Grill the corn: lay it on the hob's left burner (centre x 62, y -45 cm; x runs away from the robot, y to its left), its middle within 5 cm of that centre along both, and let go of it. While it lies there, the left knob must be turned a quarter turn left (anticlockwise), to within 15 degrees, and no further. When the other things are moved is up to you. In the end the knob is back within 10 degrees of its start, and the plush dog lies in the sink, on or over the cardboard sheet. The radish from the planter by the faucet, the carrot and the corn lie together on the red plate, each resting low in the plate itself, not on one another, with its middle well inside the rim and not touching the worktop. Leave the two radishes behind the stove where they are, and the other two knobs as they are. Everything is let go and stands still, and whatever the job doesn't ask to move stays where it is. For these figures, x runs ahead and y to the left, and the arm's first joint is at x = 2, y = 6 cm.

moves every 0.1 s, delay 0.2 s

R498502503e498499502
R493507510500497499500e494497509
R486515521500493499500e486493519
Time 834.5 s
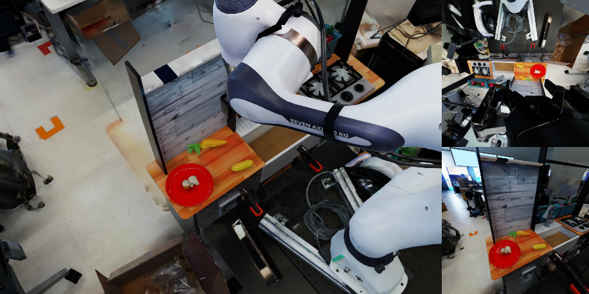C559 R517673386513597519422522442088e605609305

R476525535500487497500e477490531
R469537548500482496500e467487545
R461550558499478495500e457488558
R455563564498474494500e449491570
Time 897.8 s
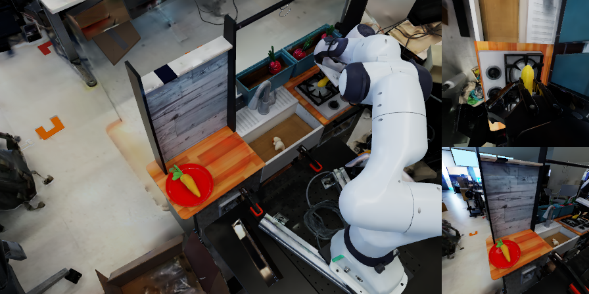C559 R608806521485597521440475576028e602681410

R497499499
R498500501
R499501501
R500501502
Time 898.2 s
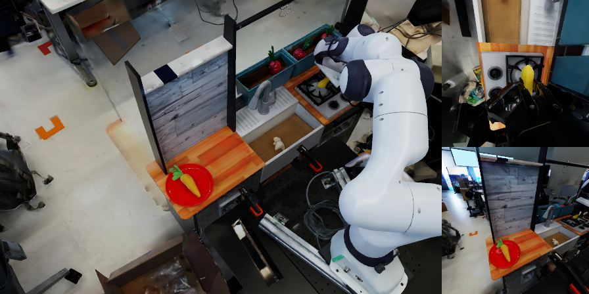C559 R607805520485597520440475576028e602679410

R500501502
R500501502
R500501502
R500501502
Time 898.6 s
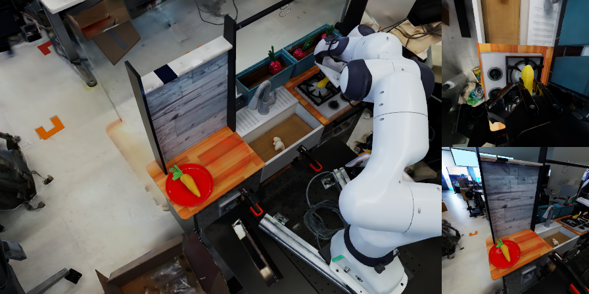C559 R607805520484597520440474576028e602679410

R500501502
R500501502
R496500497500498499490
R492500491499497498490
R481497475497492496490
R471494460495488494490
R458489441493483491490
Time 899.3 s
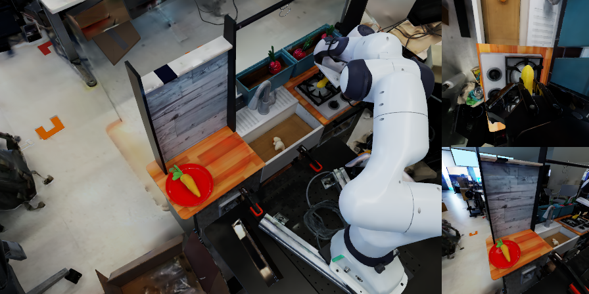C559 R606806519484597520438474574028e600677409

R450484427492479488490
R446482418491477486490
R446482414491476485490
R447483415493476487490
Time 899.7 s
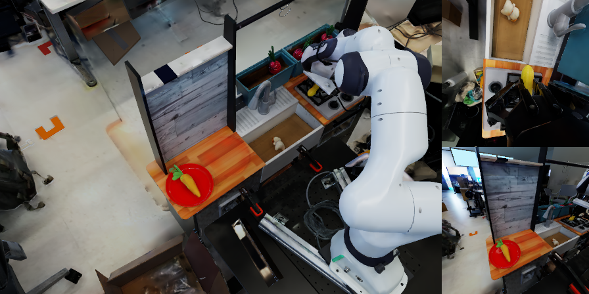C559 R590805504487598512424482563028e593667407

R447485419496476490490
R447487424497476492490
R446489428498475493490
R442491432498475494490
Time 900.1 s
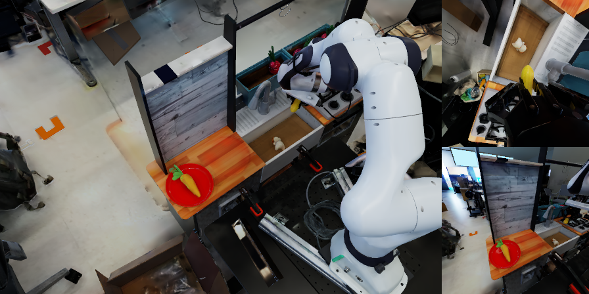C559 R569804482493600504410492543028e580655402

R439492436499475495490
R437493438499476495490
R437494441499476495490
R437495443500476495490
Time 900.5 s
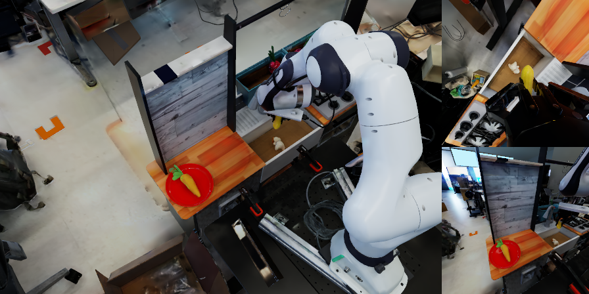C559 R548804463496600501402496520028e569648396

R436496445501476496490
R436498447501476497490
R435499448502477497490
R435500450502477498490
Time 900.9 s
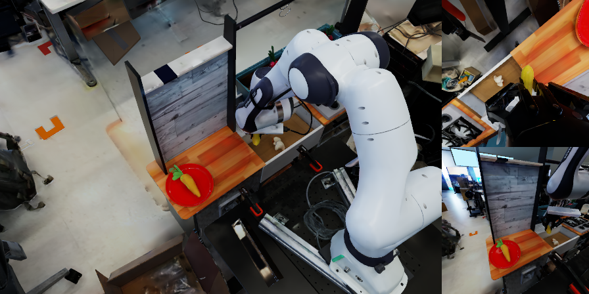C559 R525804445498600499400498494028e558646389

R434501451502478498490
R433502452502478498490
R432504453503478498490
R430507456503478498490
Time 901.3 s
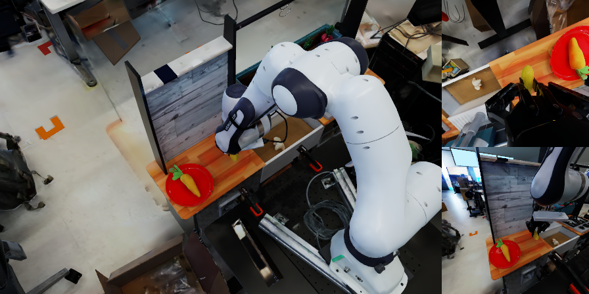C559 R503805427498600498405498469028e547646381

R428509458503479498490
R428512459502479498490
R429513461502480497490
R437517467502481497490
